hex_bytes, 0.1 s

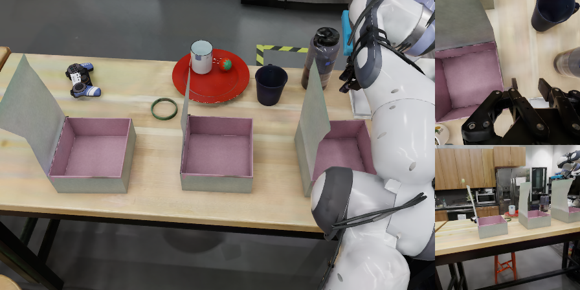R 342 750 740, -29 95 7, 15 -3 99, 42. Camera 941, 0 81 58, 100 0 0

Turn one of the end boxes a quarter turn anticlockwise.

7B47B38278288177A884B
